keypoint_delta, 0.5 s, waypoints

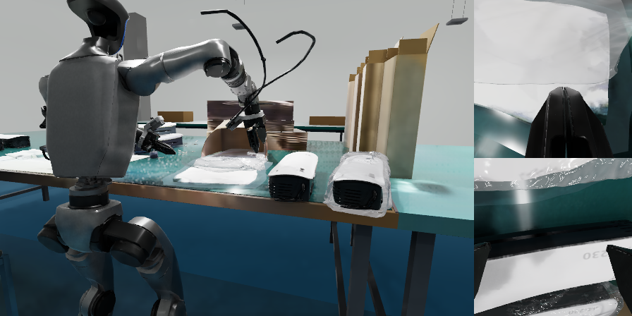R 73 106 828, 24 96 16, 33 -24 91, 82. L -206 133 840, 89 44 6, 7 -1 -100, 0. Camera 222, 0 18 98, 100 -1 0

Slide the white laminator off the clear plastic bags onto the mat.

done
